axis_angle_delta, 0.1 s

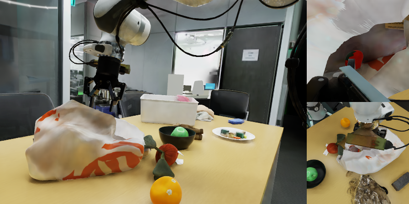R 636 86 192, -4 20 -98, -80 -59 -9, 66. Camera 95 475 317, 62 -77 -14, -77 -64 7

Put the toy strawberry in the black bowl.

position: -0.8 4.1 -4.0; rotation: 0.52 -0.05 0.85 8.4; gripper: 6.6
